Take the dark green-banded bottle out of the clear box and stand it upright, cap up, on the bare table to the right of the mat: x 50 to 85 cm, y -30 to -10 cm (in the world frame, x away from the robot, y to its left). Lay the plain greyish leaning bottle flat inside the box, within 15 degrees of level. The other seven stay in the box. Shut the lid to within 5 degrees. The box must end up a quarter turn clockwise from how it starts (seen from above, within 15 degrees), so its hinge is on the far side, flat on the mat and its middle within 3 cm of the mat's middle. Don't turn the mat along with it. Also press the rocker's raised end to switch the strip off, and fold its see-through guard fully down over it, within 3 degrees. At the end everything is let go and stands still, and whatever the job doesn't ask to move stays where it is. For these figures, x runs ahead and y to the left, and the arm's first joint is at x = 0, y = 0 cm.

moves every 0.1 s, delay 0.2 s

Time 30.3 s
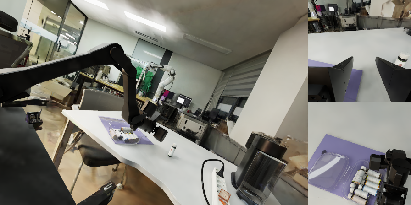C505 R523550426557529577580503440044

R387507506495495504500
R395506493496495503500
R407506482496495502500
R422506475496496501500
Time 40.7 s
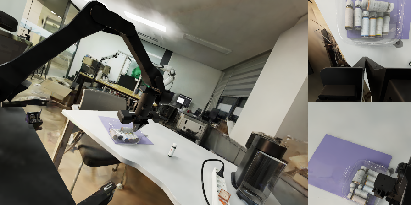C505 R499550387500596528578483560000

R498515504
R498515503
R498515504500501500500
R498515504
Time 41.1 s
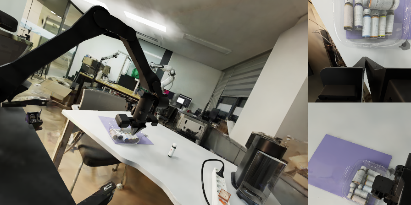C505 R498556388499596528578483560000

R498510503500501501500
R499509502
R498511502500501501500
R497509504
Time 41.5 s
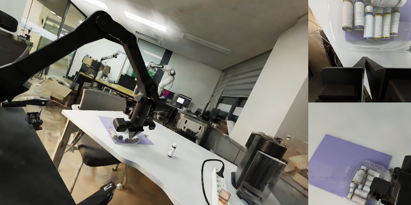C505 R497561389499596528579483559000

R495505506
R493502506500503501500
R491501505500505502500
R487500504500506503500
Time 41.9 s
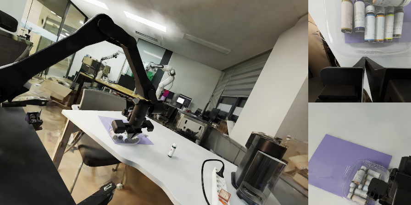C505 R496563391499596528580484558000

R484501504499507504500
R484500503499509504500
R487500504500509503500
R486501504500508503500
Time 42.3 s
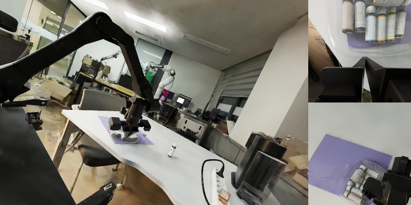C505 R491564392498596527586488550000

R486500504500508503500
R485499505499508503500
R486500506499509503500
R486500506499509503500
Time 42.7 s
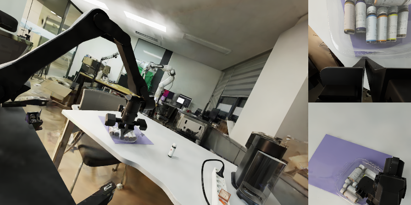C505 R486564394498597526591491540000

R487500505500508503500
R487500506500508503500
R487500507499509502500
R486500508499509502500
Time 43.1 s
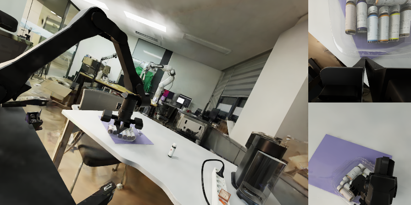C505 R481564396498597525596495528000

R488499507499509502500
R488500507499508502500
R488499508500508502500
R488500509500509502500
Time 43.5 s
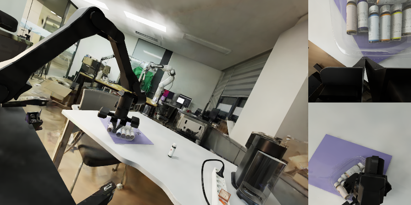C505 R476564399499597523599497516000

R489500509499509502500
R489500509499509502500
R489499509499509501500
R489500510500509501500
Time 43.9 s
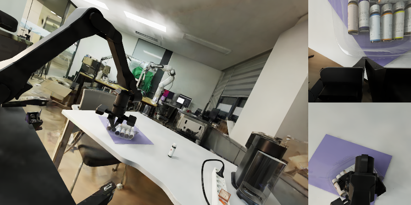C505 R472563402500598522600499504000

R490500511500508501500
R491499511500508501500
R491499511500509501500
R491499511501509500500
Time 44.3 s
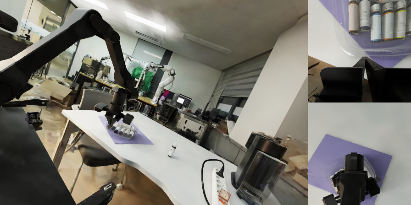C505 R468563406502598521600500492000

R492500511501509500500
R491499511500509501500
R492499512500509501500
R493499513501509501500
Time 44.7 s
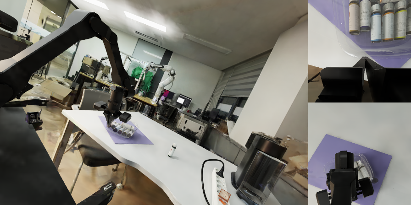C505 R465563410504598521598500479000

R493500513501509500500
R494499513500510500500
R494499513500509501500
R494499513500509501500
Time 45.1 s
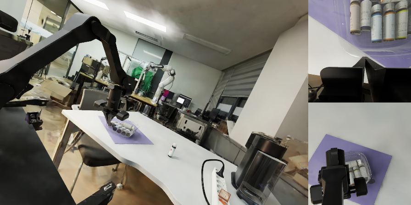C505 R462563415506598520594501467000

R495499513501509500500
R495499513501509500500
R496499513500509500500
R497499513500509501500
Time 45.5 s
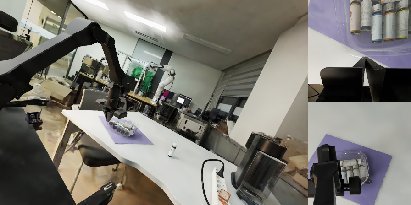C505 R460563420509598519590501456000

R496499513500509501500
R497499514501510501500
R498500513500510500500
R498499514500509500500
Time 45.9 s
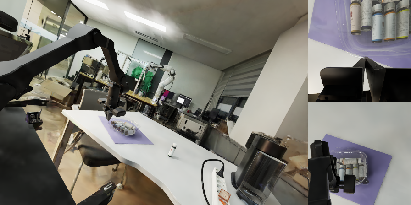C505 R458563425510598518583501445000

R498499514500509500500
R499498514501509500500
R500498514502509500500
R500499514502509501500
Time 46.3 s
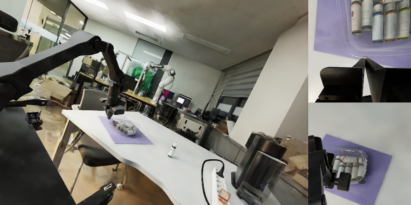C505 R458563431513598516576501435000

R501499514501509500500
R501499512501509500500
R501499510501508500500
R501500509501506500500
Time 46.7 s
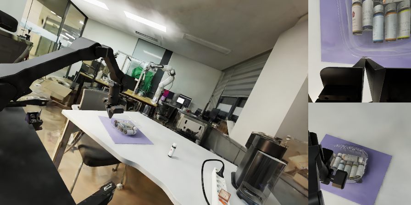C505 R457563436515598516567502426000

R502500509501506500500
R499499505501504500500
R496498499
R495494497
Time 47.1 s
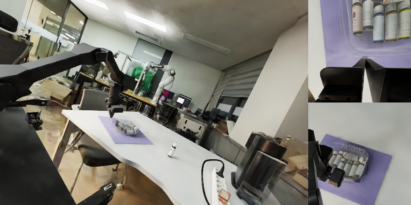C505 R458563439517597516560503420000

R495492497
R497488497
R498486497
R499485498
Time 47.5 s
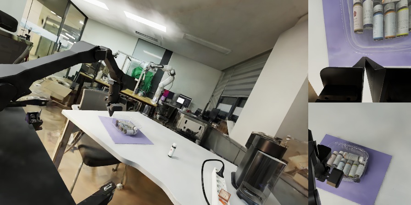C505 R456561439517597516560503420000

R498485498
R498485498
R498488498
R499488498
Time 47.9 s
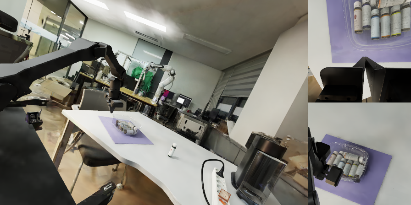C505 R456555438517597516560503420000

R498486498
R499485498
R498486498
R499493499
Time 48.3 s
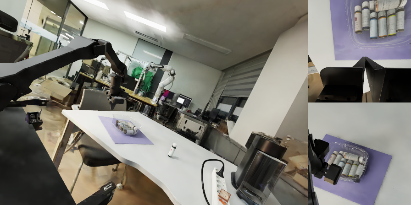C505 R455550437517597516560503420000

R500497499
hold
hold
hold
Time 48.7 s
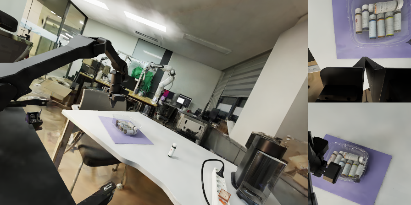C505 R455547437517597516560503420000

hold
R506501501501501500500
R521503502502502500500
R542505502505504499500
R565507499508506499500
R583509493509507498500
R600509485510509495500
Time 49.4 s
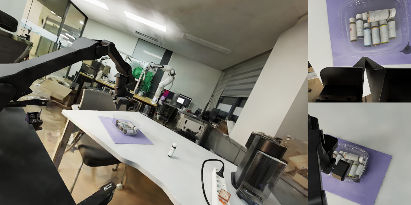C505 R466549437518596520556506417000

R612509473511510493500
R621508458511510490500
R624506442511510488500
R621504426509511486500
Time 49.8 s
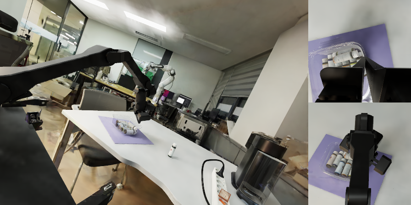C505 R507553429529591531546516412000

R613501413508511485500
R602500402505511484500
R588498397503511483500
R572497399501510484500
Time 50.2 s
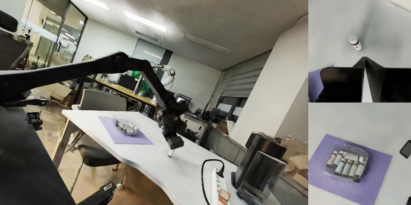C505 R554554397550579536535519408000

R556497406499509486500
R540496419498507488500
R526498439498506491500
R514499465499503495500
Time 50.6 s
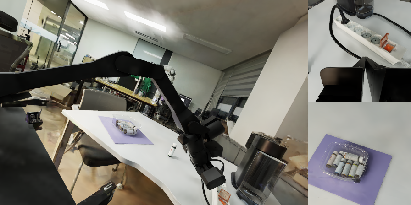C505 R581553358569566529526514404000

R505501488
hold
hold
hold
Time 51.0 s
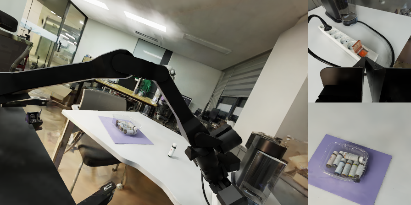C505 R586553345574562525523512403000

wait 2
R504503502
R508504504
R509506506
R509508506500501499500
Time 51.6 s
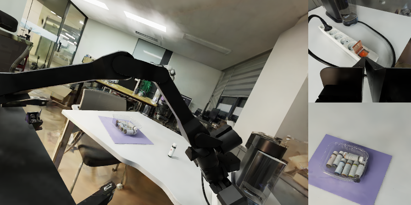C505 R587554346574562525523512403000

R509507506
R510507506
R510506506
R510506506501500499500
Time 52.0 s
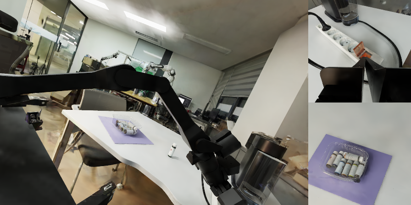C505 R591557348575561525523511403000

R509506506
R508506505
R505505503
R502505502
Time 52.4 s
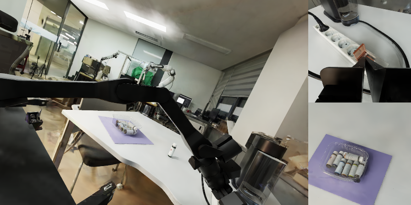C505 R594560350575560526523512403000

R501506500
R501506500
R500506500
R500506500
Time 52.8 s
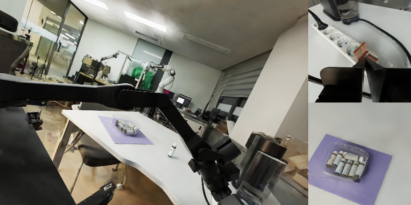C505 R595562351575561526524512404000

R500504500
R499504500
R499497500
R497494500
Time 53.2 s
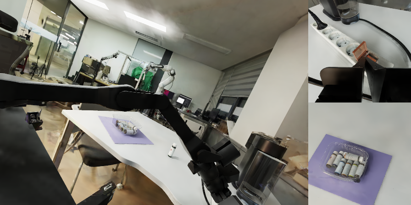C505 R596563351576560526524512404000

R495492499
R494491498
R494494497
R494496498
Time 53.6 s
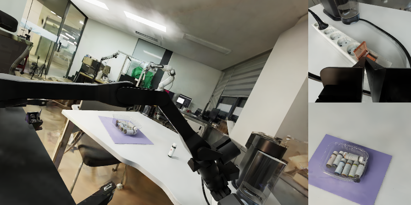C505 R594561350575561526524512404000

R495496497
R496497498
R496498499
R496498499
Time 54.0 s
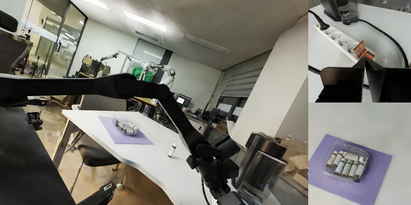C505 R592559349575561525523512403000

R496498498
R496497499
R496497499
R496497499
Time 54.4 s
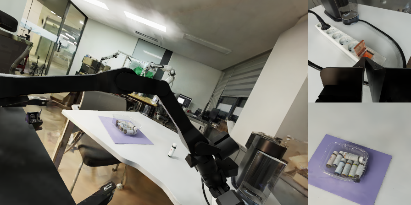C505 R590558349575561525523512403000

R496497498
R496497499
R496498499
R497497498
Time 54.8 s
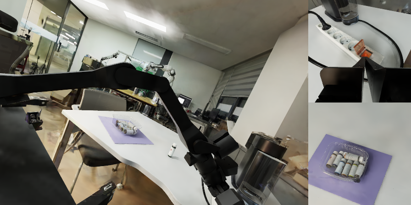C505 R589557348575561525523512403000

R498498499
hold
hold
hold
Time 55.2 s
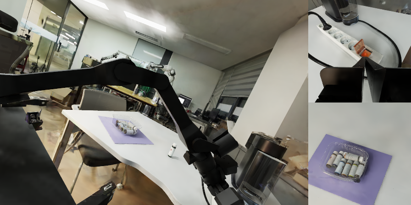C505 R588557348576561525523512403000

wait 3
R502499505502503499500
R504499510505506498500
R505497512506508497500
R506497511506509497500
R506496510505508497500
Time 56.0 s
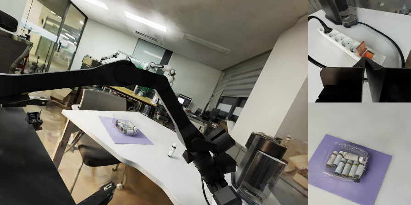C505 R589556350578558524518515403000

R506497510505507497500
R506499510504505497500
R506499511502503497500
R507499510501502497500
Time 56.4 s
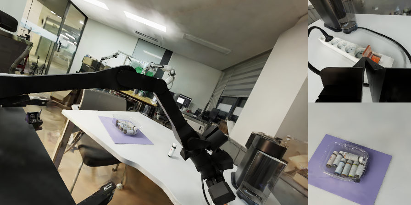C505 R591555354583553519509521403000

R507499510501501497500
R508500509
R509501507500500498500
R510503502
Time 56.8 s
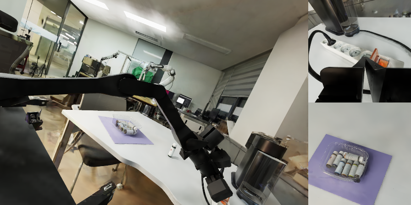C505 R594555359585550518508522403000

R511504499
R506502495500500502500
R500503491499500504500
R497502490499500505500
